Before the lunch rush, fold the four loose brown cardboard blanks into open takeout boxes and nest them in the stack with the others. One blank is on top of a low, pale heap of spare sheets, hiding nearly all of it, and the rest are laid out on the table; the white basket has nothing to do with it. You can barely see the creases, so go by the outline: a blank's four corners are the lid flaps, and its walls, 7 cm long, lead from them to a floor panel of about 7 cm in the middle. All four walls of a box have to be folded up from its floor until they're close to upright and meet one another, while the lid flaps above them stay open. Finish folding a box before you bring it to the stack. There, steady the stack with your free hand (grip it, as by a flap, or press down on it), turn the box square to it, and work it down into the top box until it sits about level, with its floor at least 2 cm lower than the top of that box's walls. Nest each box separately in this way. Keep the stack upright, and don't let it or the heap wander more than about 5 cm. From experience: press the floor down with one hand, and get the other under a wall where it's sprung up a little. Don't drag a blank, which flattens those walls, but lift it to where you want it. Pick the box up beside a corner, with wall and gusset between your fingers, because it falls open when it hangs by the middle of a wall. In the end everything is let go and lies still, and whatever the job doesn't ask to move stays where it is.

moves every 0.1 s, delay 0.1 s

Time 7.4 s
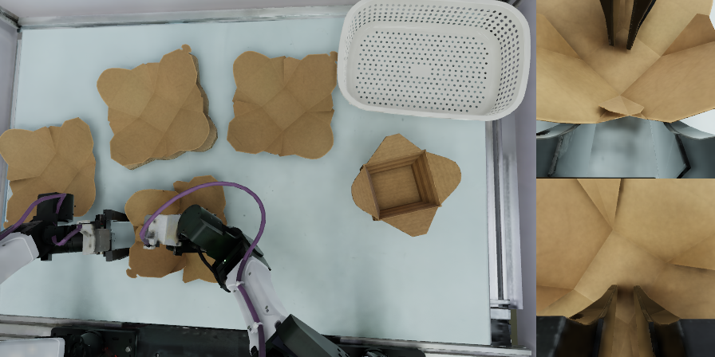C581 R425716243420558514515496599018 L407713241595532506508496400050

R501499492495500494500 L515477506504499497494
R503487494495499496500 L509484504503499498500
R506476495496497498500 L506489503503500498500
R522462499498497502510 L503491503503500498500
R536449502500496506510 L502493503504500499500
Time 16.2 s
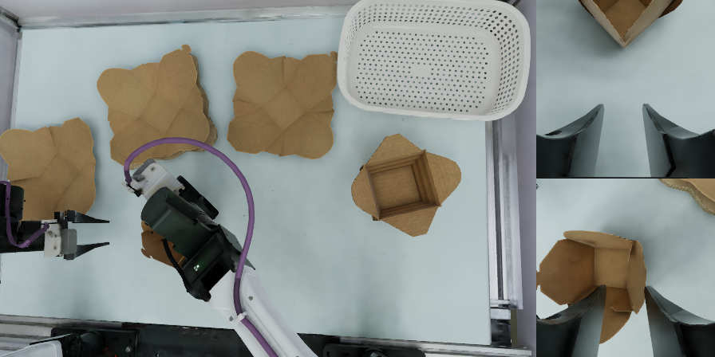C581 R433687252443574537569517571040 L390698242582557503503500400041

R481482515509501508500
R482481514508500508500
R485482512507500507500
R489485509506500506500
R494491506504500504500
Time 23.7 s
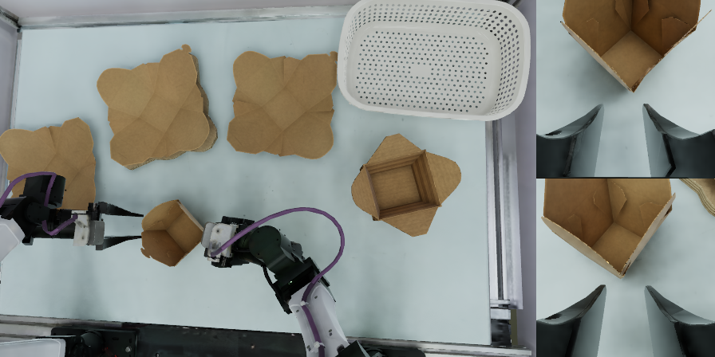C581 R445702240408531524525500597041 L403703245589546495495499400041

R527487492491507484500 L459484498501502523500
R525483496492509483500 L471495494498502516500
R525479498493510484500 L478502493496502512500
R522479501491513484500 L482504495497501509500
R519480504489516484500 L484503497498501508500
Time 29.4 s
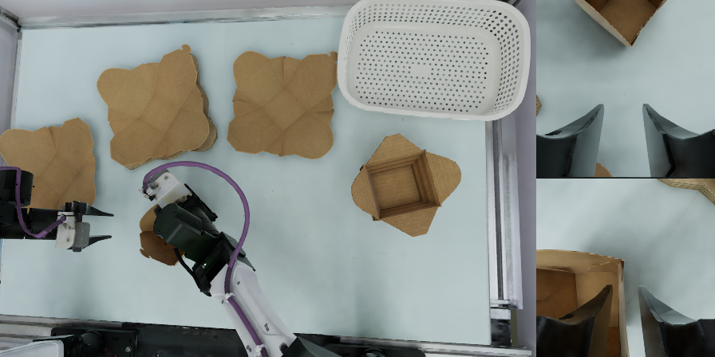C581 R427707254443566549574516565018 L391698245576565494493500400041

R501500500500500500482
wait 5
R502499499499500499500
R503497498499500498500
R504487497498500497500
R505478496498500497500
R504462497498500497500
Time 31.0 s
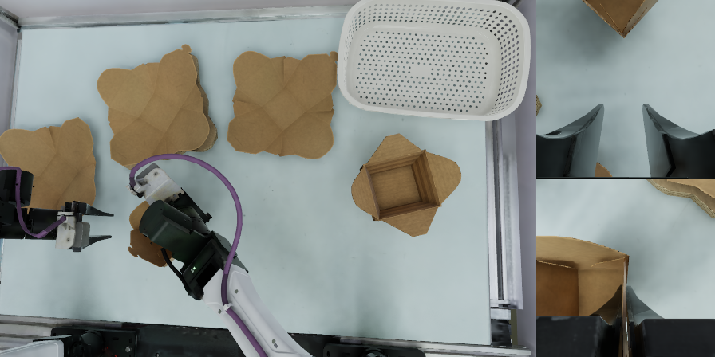C581 R427695254445569548575516564001 L391698245576565494493500400041

R499478501
R499479502
R498479502502500503500
R498478502502500503500
R497479503503500503500
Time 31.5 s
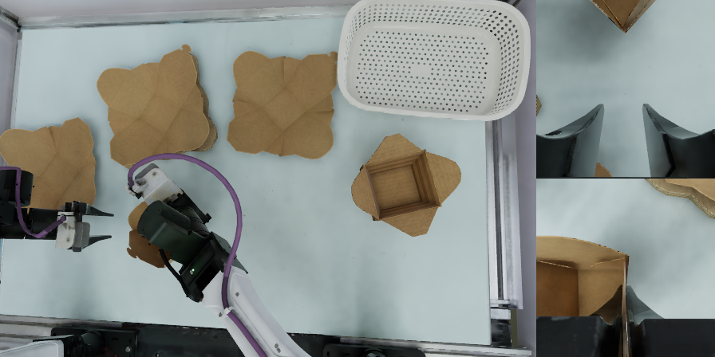C581 R428695253446570547575515564001 L391698245576565494493500400041

R497480503503500503500
R497486503502500502500
R499496501
R500504500
R502508499
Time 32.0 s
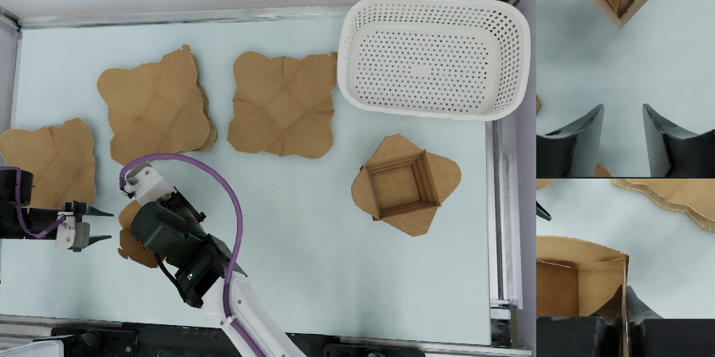C581 R426688254443566549575516564001 L391698245576565494493500400041

R502507499
R501507500
R501506500
R501506500
R501506500
R501506500
R501506500
R508502503498500498500
R516498506497500497500
R530484516497501496500 L506497503498495499500
R541468527497503496500 L512495504496491498500
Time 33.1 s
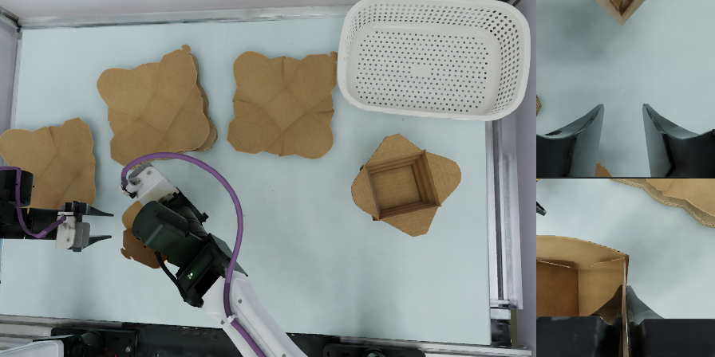C581 R429689254446569548575515564001 L391698245576565494493500400041

R550450536498504499500 L525488507493485497500
R555438538499504500500 L538481507492481495500
R561437532499503501500 L548475506491478493500
R564438526498503501500 L552472506491476492500
R567443520498503501500 L552473508490475491500
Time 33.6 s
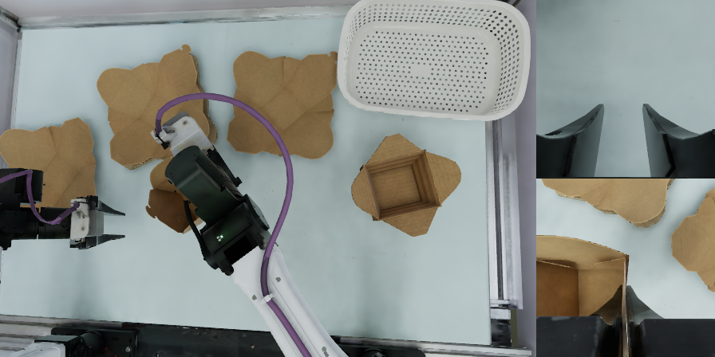C581 R449675272454571553582513555001 L402694246577564500509489401041

R569447517498503501500 L552474510490474491500
R572453512498503502500 L553475511490473491500
R574455509499503502500 L553474513490471491500
R576461505499503503500 L555474516490468492500
R576463501500503503500 L556474519490465492500
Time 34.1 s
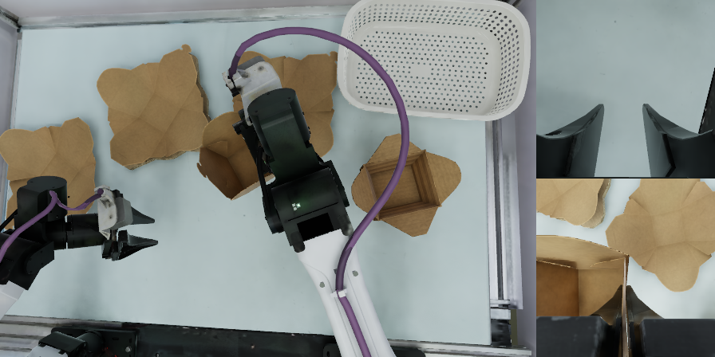C581 R483658284462572558589513543001 L425685243581558511533470411041

R577470496501503504500 L562473521489462491500
R577474492502503504500 L565472522489459490500
R577481486504503505500 L569471523488456489500
R575485482506503505500 L572469526489455488500
R572495476507504505500 L576467531489453487500
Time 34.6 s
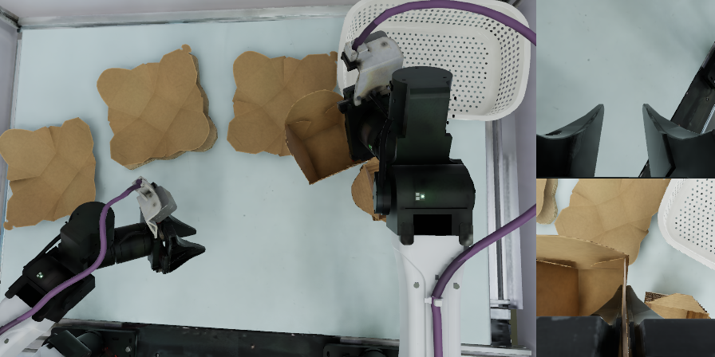C581 R515653286468572562594514532001 L447681240577559524557453432041

R570504473507504504500 L578466533489452486500
R560511474507504504500 L579467532490451486500
R552513476507503504500 L578469529490452486500
R532508483507501504500 L573472526491455487500
R517502489506499503500 L565477523490457488500
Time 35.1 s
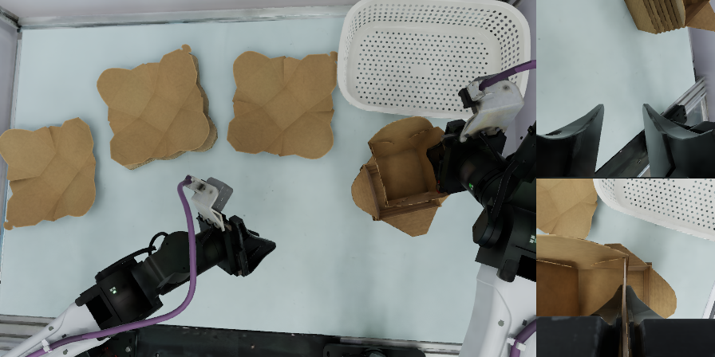C581 R547661273477571567597517516001 L482674242566561544574437476041

R501494496507496502500 L555482521491461490500
R493490499507495502500 L549484519493464491500
R492490499506496503500 L542489519496471493500
R492490499505497503500 L537492520498476494500
R492491499505497503500 L528498525501482495500
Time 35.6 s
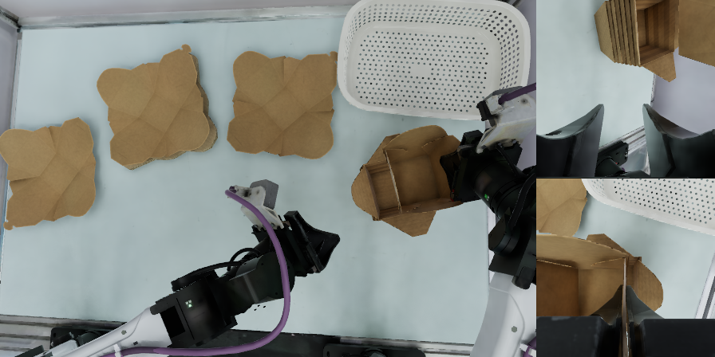C581 R548662273477569568597516517001 L503671243556563554571430507041

R492491498504497503500 L521503529503486496500
R493492498504497503500 L513504527504490498500
R495493499503498502500 L509501525505492498500
R498497500 L505494521506493498500
L502488519507494497500
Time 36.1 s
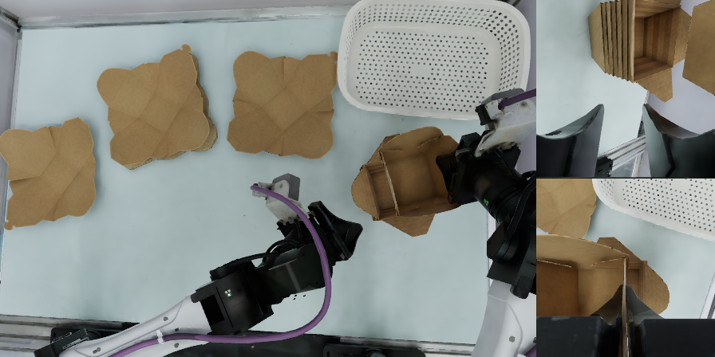C581 R546659272473565571596517521001 L511677247552565556570431516041

R502503500 L500485518507494497500
R502503500 L500485517507494497500
R502503500 L500485517507494497500
R501503500 L500485517507494497500
R501503500 L500487516507494497500
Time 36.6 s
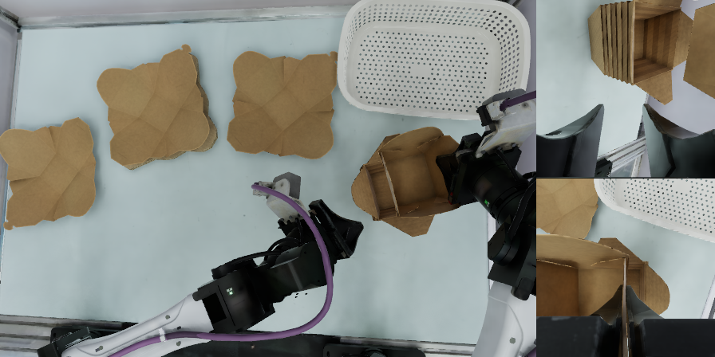C581 R546659272472565571596518521001 L511676248551564557570430516041

R501502500 L501491513506496498500
R501502501 L501494508504497498500
L502496504502499498500
L502499501
hold
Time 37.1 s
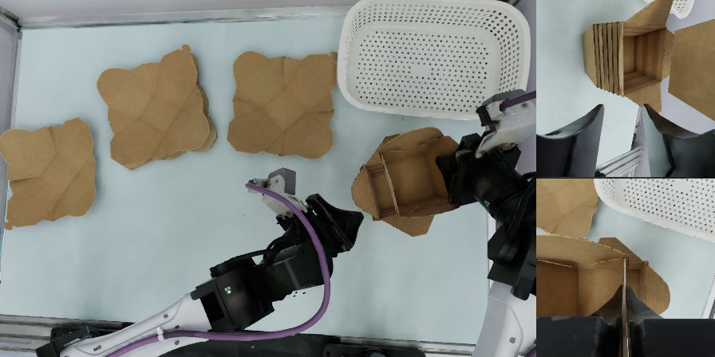C581 R546659272472565571596518521001 L511673252550560563567427516041

L501502499
L500503498
L499503498
L499503498
L499503498
L499503498
L499503498
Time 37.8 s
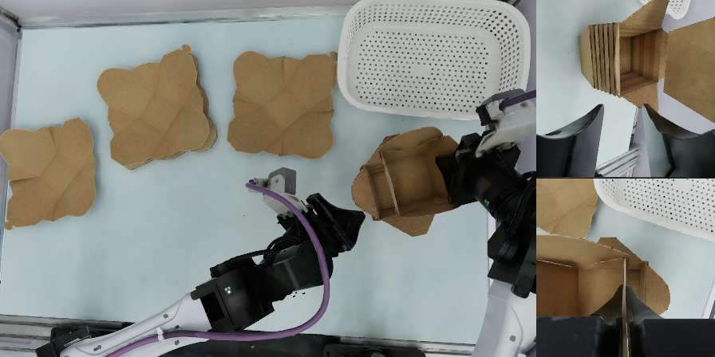C581 R546660272472565570596518521001 L512673252551559563566427516041

L499503498
L499503498
R501499501501500498500 L501504500
R501499501503499497500 L502505501500501501500
R500500499503499497500 L503508505
R499502496503499497500 L505511508500502500500
R497502494 L506513511
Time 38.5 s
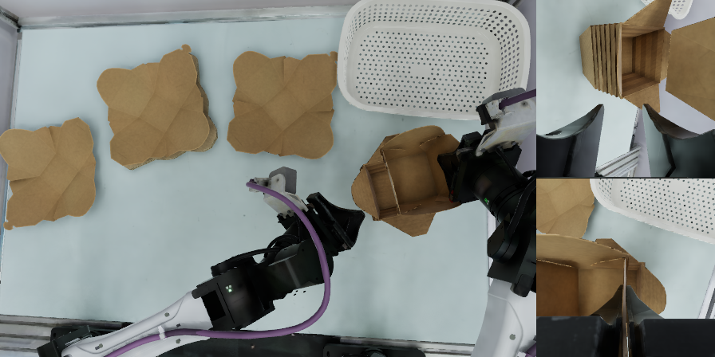C581 R547661273474566571596516521001 L512675252550560562567428516041

R497499493 L507512513
R497493495503499498500 L508510512501502500500
R497492496503499498500 L510508511
R497493496 L511504509
R497494496 L512501509502502499500
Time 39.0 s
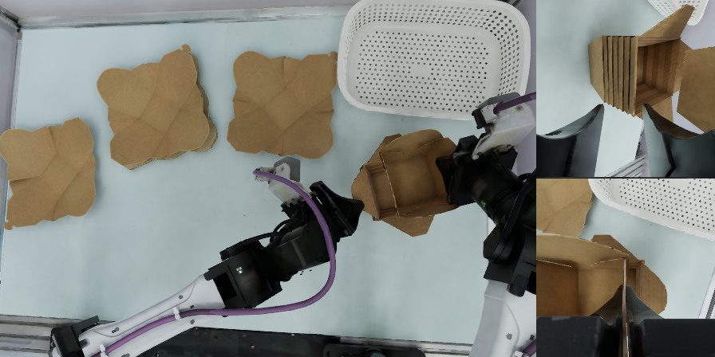C581 R547662272474566570597515521001 L513682257549562561568429518041

R497494496 L511497509502502499494
R497494497 L512496509502502499494
R498496498 L510496508502502499492
L508498507
R499502500 L506499505
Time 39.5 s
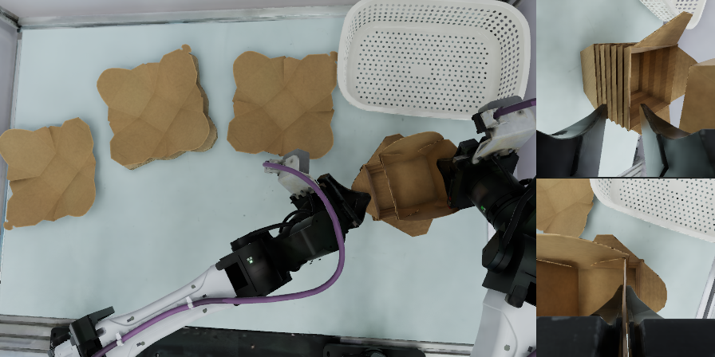C581 R547660271475565572597513522001 L516683260550561562567428517034

R499503500 L506497504
R499502500 L504496501
R499502501 L502496500
L501496499
L501496499
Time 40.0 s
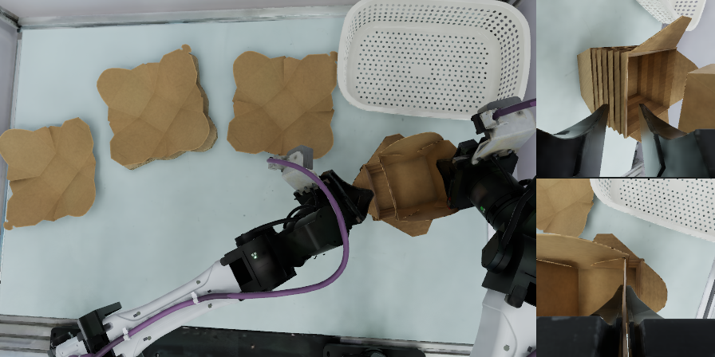C581 R546660271475565572597513522001 L518684261550560562567428517032

L501497499
hold
hold
hold
hold
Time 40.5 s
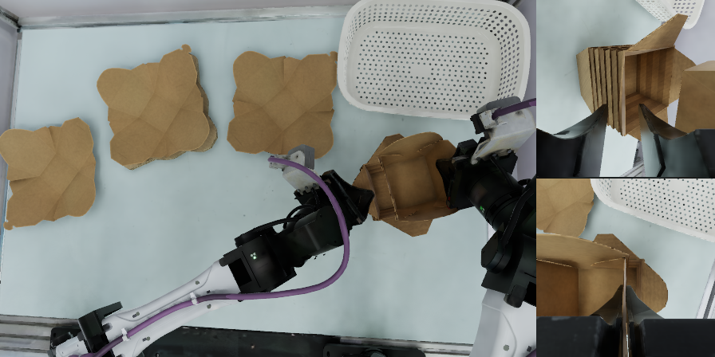C581 R546660271475565572597513522001 L518683261551560562568428515032

hold
hold
hold
L501499500500500499468
R499502502501501501500 L501499500500499499468
R499503501 L501499500500500499479
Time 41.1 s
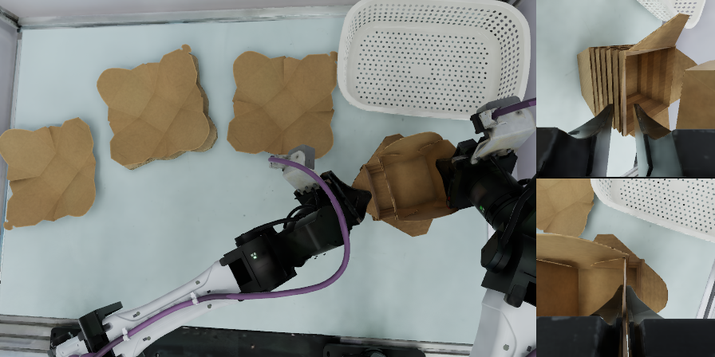C581 R546660271475565572597513522001 L518683261551560562568428515012

R498504501501501502500 L499502499
R498503500 L499502499
R498501501 L499502499
R499505501502500501500 L498502499
R499511502 L499502499
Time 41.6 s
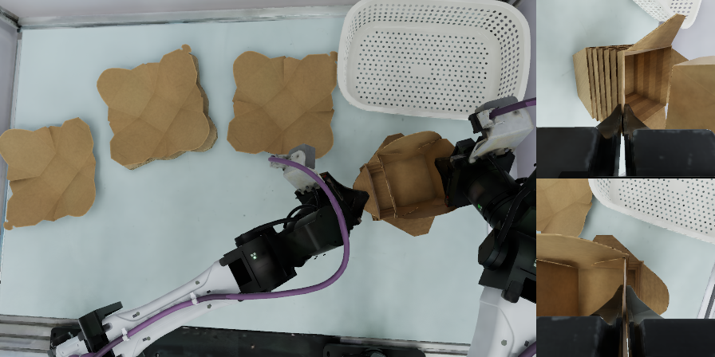C581 R547662272475564572597513522001 L518682261551560562567427515002

R499519500 L499502499
R498521500 L498502499
R498522501 L498502500
R498520501503500501500 L499502499
R498517502504501500500 L499502499
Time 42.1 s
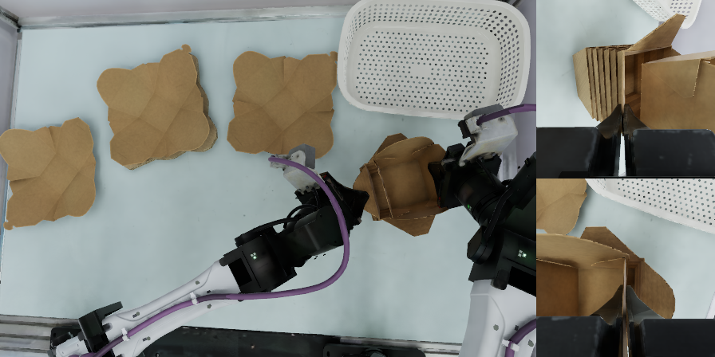C581 R546674271474566571596515522001 L518682261551560562567427515002

R498515502504501500500 L499502499
R497514502504500500500 L498502500
R498511502504501500500 L499502499
R499509502504501500500 L499502499
R499509501 L498502499
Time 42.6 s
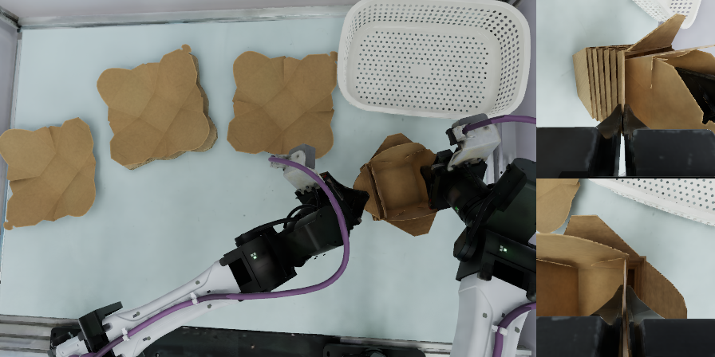C581 R545682271474565571596515522001 L519682261551559562567427515002

R499506500502501501500 L498502499
R499504500 L498502499
L498502499
L498502499
R499498499 L498502499
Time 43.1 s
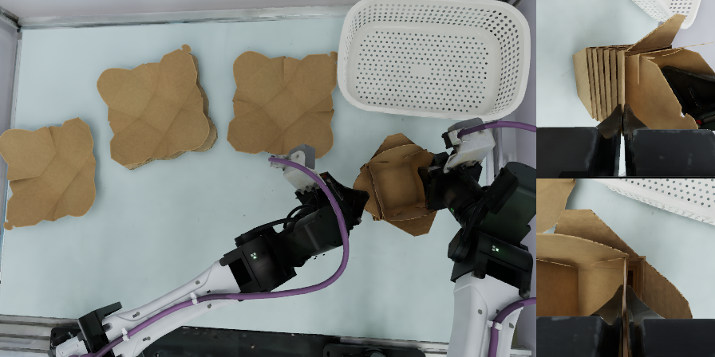C581 R545685271474564572597514522001 L519682261552559562567427515002

R499498499 L498502499
R499498498 L499502499
R499498498 L499502499
R499498499 L499501499
R499497499 L499502499
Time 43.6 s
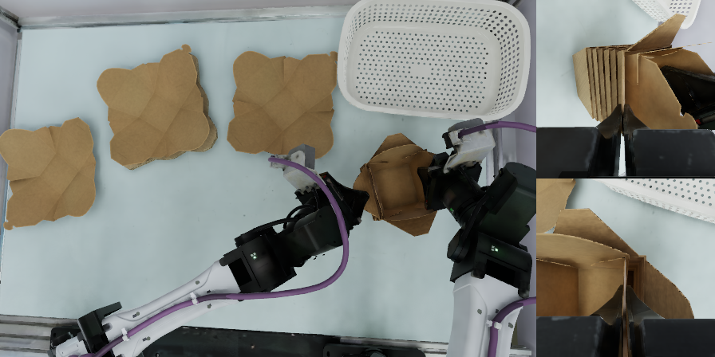C581 R545686271474564572597515521001 L519682261552559562566427515002

R500496500 L499502499
R500496500
R500497500 L499502499
R500497500 L499501499
R500497500 L499501500
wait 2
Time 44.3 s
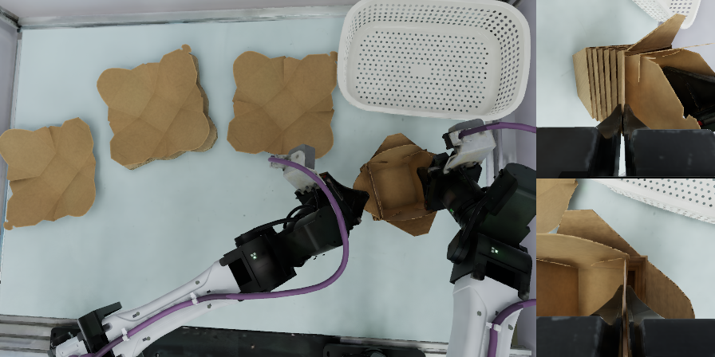C581 R545685271474564573596515522001 L519682261552559562566427515002

hold
hold
hold
hold
hold
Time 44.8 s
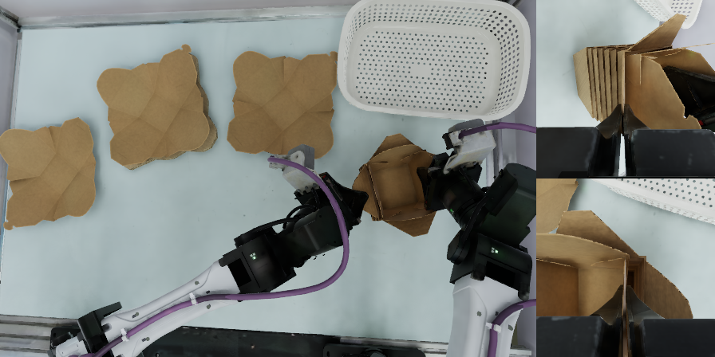C581 R545685271474564573596515522001 L518682261551560562567427515002

hold
R500500500500500500514
R500500500499500500511
R500498499499500500510
R500497499
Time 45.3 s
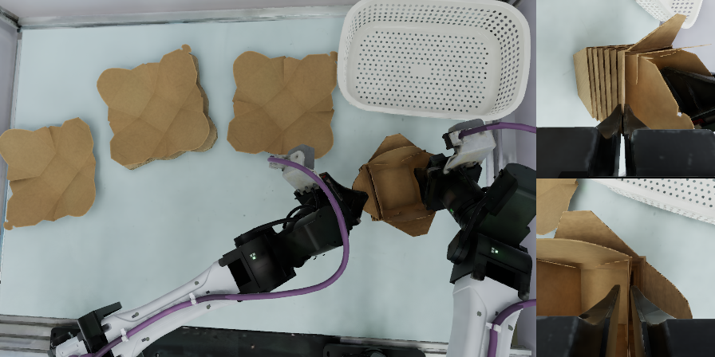C581 R545685271474564572596515522012 L518682261551560562567427515002

R501494500
R502490501
R502489502 L501501500501500500525
R502490502 L500501500501500500525
R501494501 L501499501501500499522
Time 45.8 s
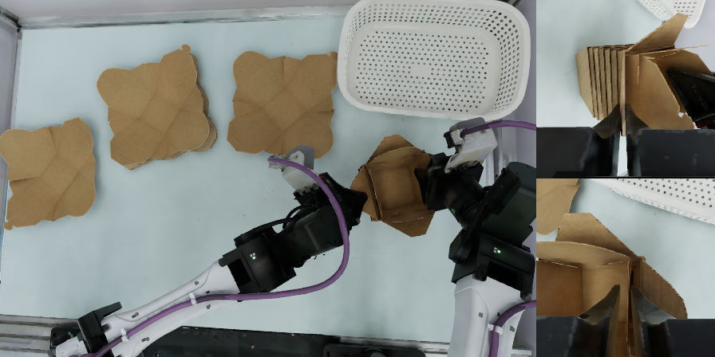C581 R545683271474564572596515522012 L517685260549563560570431516024

R501496500 L505491502503499496500
R501496501 L504485500503499495500
R501496501 L502482498503499495500
R501496502 L499477494503499494500
R501497501 L496471491503499494500
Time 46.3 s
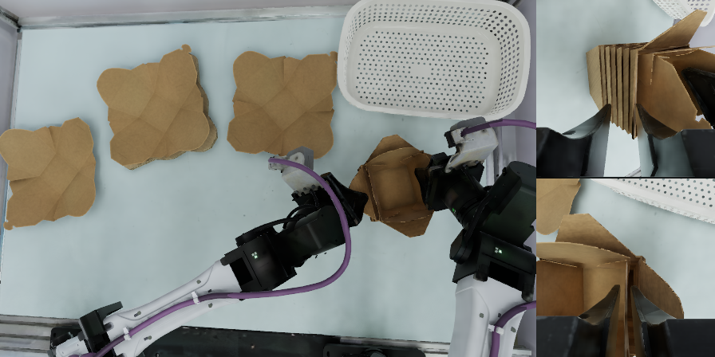C581 R545683271473564572596516522012 L516687260548564560571431516026

R500498500 L489463484503498494505
R501499498 L486456478504498494500
R503494496499500499500 L479454471507501498506
R505490494498500499500 L474453467510504502500
R507479494498501499507 L468457469516510510500
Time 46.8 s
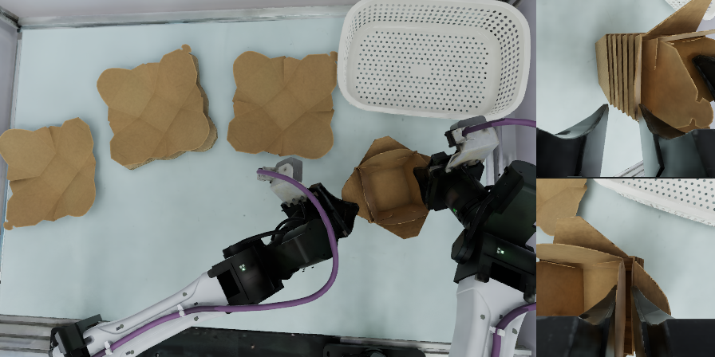C581 R544681271471564572596518523012 L510685254547565559572433516032

R509471493498501499507 L465460472522514516500
R508463493500501500512 L463463479527518521505
R507458493502500500507 L462465484529520524505
R507455492506500502508 L464468490530522526507
R507453491510500503500 L465470495531523528500
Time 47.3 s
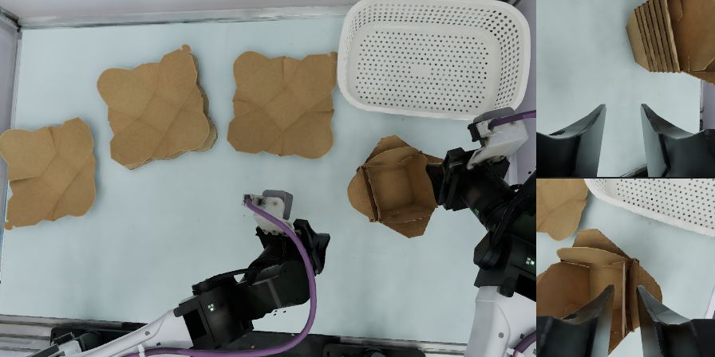C581 R548667271474562574596515521024 L496681243543566562588455487038

R506462490510500503500 L467475500530523529505
R504470491509500503500 L469477504530523530500
R500483495505500503500 L474479509529523530505
R498493498502499502500 L476480513529523529500
R497499499 L481482518529523529505
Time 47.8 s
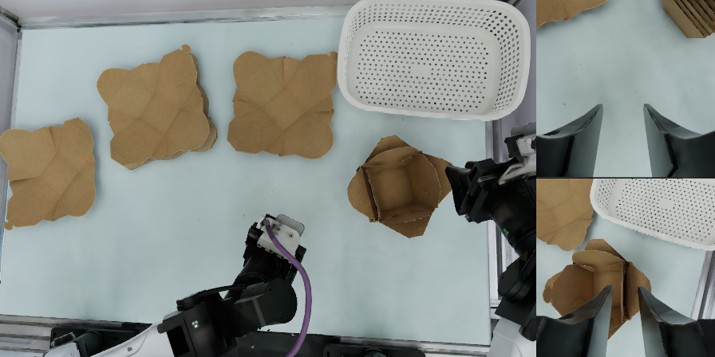C581 R551654268475553581597514521027 L484683242536565567587502451044

R498500499 L484483522529523529500
L489483528528523528505
L493485532527523528500
L496491537526522530505
L498499542526521531500
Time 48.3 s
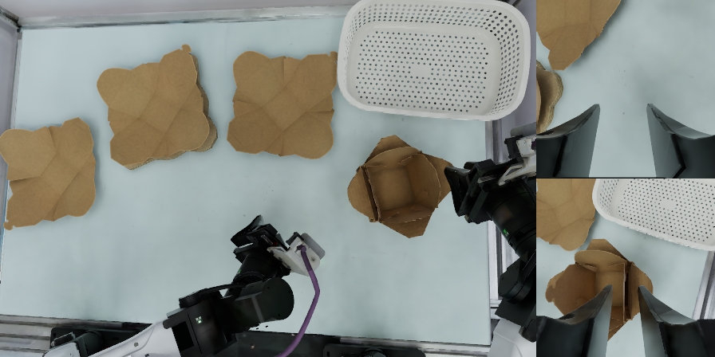C581 R551654268474553580596515522027 L477687248532561572553552432051

L501511548525521534505
L503518550523520535500
L507520549521518532505
L511518548520516526500
L513512541517511516500
